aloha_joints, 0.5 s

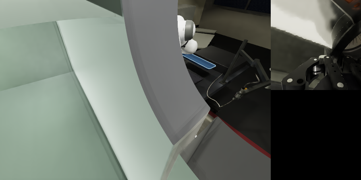R joints 21 43 15 -116 -102 166 107, 449 392 127, 37 15 -92, -36 93 1, 18. Camera 886 615 957, -45 -61 -66, -80 60 0
[0.363, 0.750, 0.262, -2.032, -1.783, 2.890, 1.860, 0.20]

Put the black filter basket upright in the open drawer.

[0.365, 0.792, 0.261, -2.003, -1.831, 2.881, 1.902, 0.00]
